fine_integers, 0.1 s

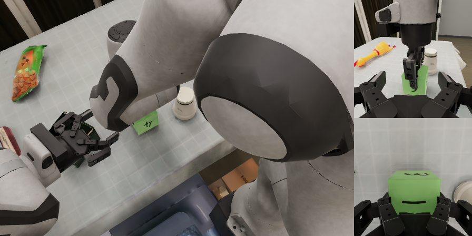R 376 -92 69, -3 3 -100, 7 -100 -3, 60. L 351 14 157, 32 -91 -27, -94 -33 -1, 85. Camera -6 -9 826, 38 -20 -90, -47 -88 -1
37595,-9176,6934,-31071,-1056,473,5960,35081,1423,15728,16825,-11992,12872,8482

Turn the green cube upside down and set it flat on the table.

38646,-8855,5655,-31403,-1240,45,1954,35206,1351,15674,16781,-11942,12881,8500
